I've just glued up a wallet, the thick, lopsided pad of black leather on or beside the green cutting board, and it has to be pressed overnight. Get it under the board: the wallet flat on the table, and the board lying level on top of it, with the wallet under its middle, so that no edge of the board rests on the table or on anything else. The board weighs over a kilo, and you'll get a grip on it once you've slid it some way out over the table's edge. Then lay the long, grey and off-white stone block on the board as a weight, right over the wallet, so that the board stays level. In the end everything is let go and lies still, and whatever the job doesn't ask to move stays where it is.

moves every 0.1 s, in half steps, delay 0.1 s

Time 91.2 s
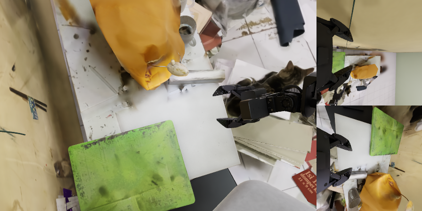C576 R538737310439578512485474595068e641640264 L422596288483582555595499530093e450547181

R495492555490508498507e482546500
R502502562481508493507
R498494579483510493505
R495492561490508495500
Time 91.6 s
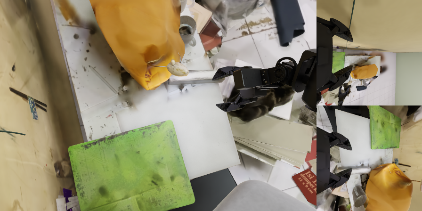C576 R538737322442582506490486598075e636649266 L422596288483582555595499530093e450547181

R494496542492506497500
R499502538489506496500
R499500538489504496500
R498500531492504497500
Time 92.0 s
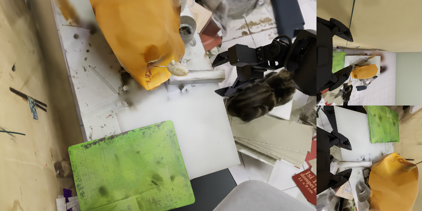C576 R538737330445583501493494600075e630654270 L422596288483582555595499530093e450547181

R498500525495504497500
R499502517
R499502514496502498500
R501502510
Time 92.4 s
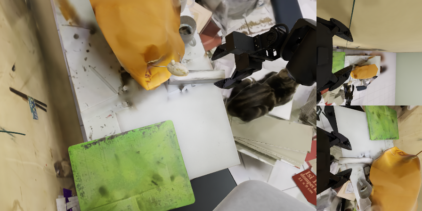C576 R538736334446584500495497600075e626655273 L422596288483582555595499530093e450547181

R501502513496502498500
R502504511
R501502510496502498500
R500502503
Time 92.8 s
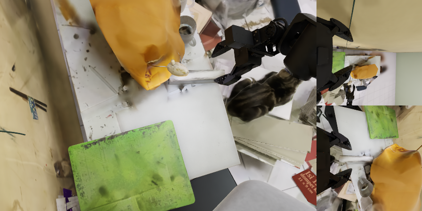C576 R538736336446584498496499600075e624656274 L422596288483582555595499530093e450547181

hold
R500504497
R500504497
R502504499
hold
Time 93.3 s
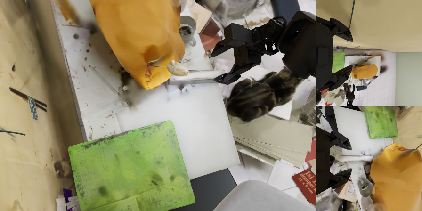C576 R538737337447585498497500600075e623657275 L422596288483582555595499530093e450547181

hold
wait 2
R483524496500498500500
R469548495500496500500
R465554491
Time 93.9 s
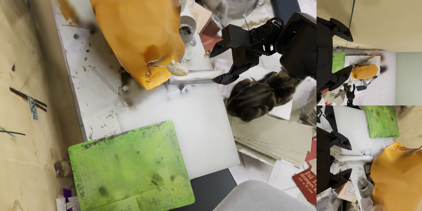C576 R535741336447585497495500600075e621659275 L422596288483582555595499530093e450547181

R473544497500498500493
R479534500500500500493
R482528500500500500494
R490516501
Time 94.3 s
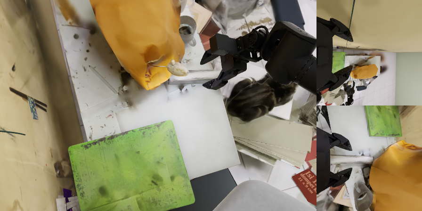C576 R531748336447585496494501600069e615663275 L422596288483582555595499530093e450547181

R493512501500500500494
R493514504502502499495
R490514501
R492514499
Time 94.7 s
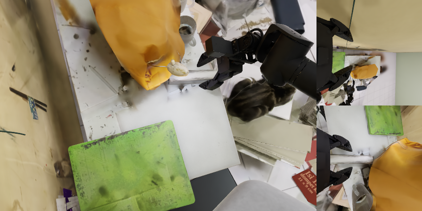C576 R528752335447585497494500600064e613665275 L422596288483582555595499530093e450547181

R493512501
R493510501
R493510501
R496508501
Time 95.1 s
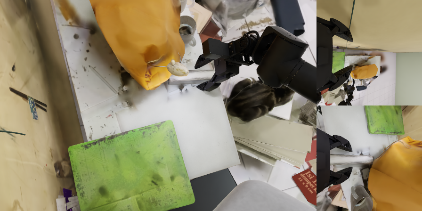C576 R527754335447585497495500600064e611666275 L422596288483582555595499530093e450547181

R497504500500500500460
R500502503500500500460
R500500503500500500460
R500502497500500500460
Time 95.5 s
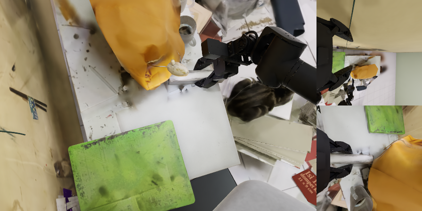C576 R527754336447585497495500600040e610667276 L422596288483582555595499530093e450547181

R500502497500500500460
R500502497500500500460
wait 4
R507480486
R513460475
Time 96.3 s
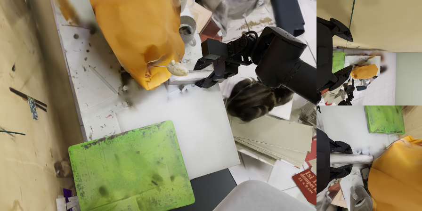C576 R527754335448585497495500600040e612666275 L422596288483582555595499530093e450547181

R510452462
R499448456504498505490
R496458447
R494464444
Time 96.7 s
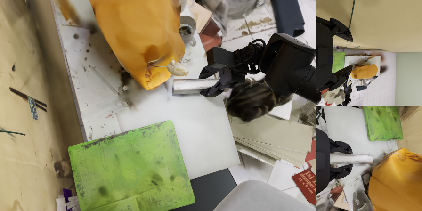C576 R530749324448586496495502600040e620663272 L422596288483582555595499530093e450547181

R492462446
R488464447
R479472446504496505490e517502477
R474478446503494503490e508510479
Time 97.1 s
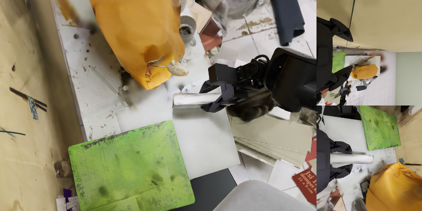C576 R530744310449586496494501600040e626661267 L422596288483582555595499530093e450547181

R466480440503492503490
R471480464504494505490
R468484464503494503490
R463488455503496503490
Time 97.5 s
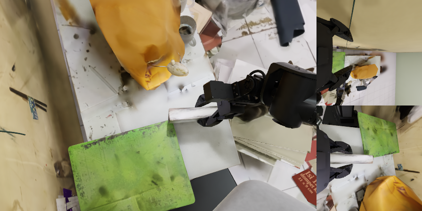C576 R526744300450586494491501600040e627663264 L422596288483582555595499530093e450547181

R449484439502492506490
R463486461501494504490
R459488469503494503490
R448486468503496503490
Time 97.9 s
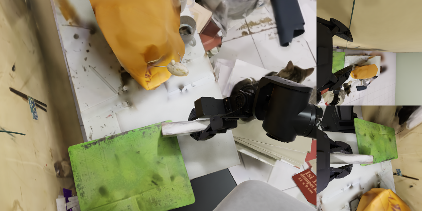C576 R520744290449586492488502599040e625666263 L422596288483582555595499530093e450547181

R432482450502494506490
R452484470502494506490
R452486478502496506490
R442488476503496503490
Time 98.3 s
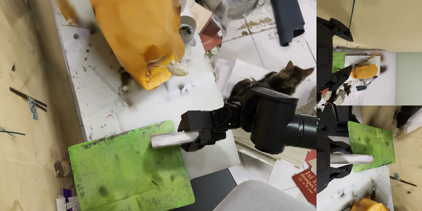C576 R511744282449586491485501599040e618671263 L422596288483582555595499530093e450547181

R426484461501494504490
R445484474504494505490
R446484478504496505490
R439488473503496503490e448528495
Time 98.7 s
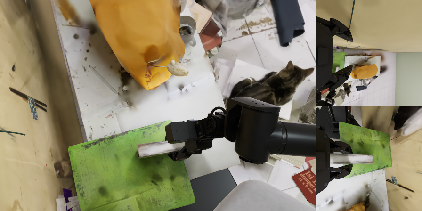C576 R501744275450586490483501599040e609677263 L422596288483582555595499530093e450547181

R426484461502494506490
R448486474501496504490
R450488477
R441490475503498503490
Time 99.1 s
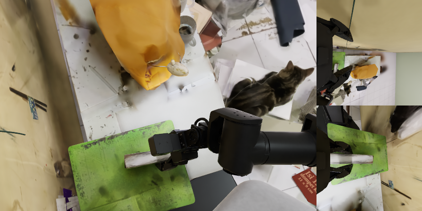C576 R492744268450586489481501598040e599681262 L422596288483582555595499530093e450547181

R430486463502494506490
R448486477501494504490
R457488487
R460488487
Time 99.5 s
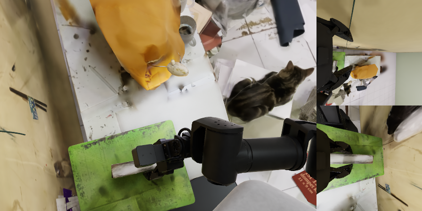C576 R483744262450586487478502597040e591684262 L422596288483582555595499530093e450547181

R459488483501498504490
R465488488
R470488497504498505490
R473488497
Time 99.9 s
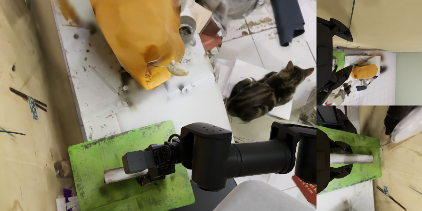C576 R477744258450586487477502597040e585685261 L422596288483582555595499530093e450547181

R476486497
R476486497
R477488499
R479488500
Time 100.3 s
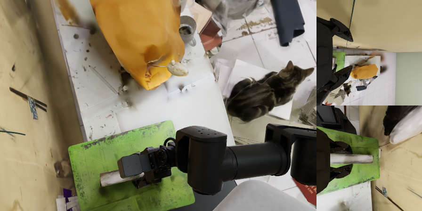C576 R475744256450586487476501597040e583685260 L422596288483582555595499530093e450547181

R480488502
R483486505
R487486506
R488488508
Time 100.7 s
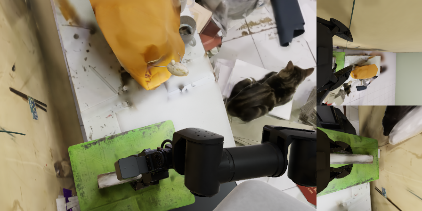C576 R473744255450586487476501597040e581686260 L422596288483582555595499530093e450547181

R488488505
R488486505
R490488504
R493492504
R495496504
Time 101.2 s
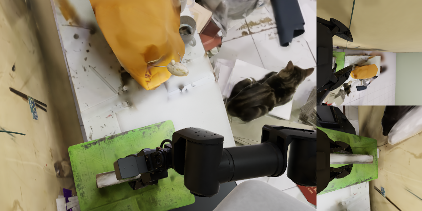C576 R472743255449585487476500597040e581686260 L422596288483582555595499530093e450547181

R497496503
hold
hold
hold
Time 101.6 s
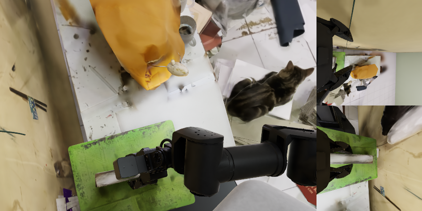C576 R472742256449585487476500597040e581686260 L422596288483582555595499530093e450547181

hold
R500508500
R500514500
R503520500
R506516498
R506514498
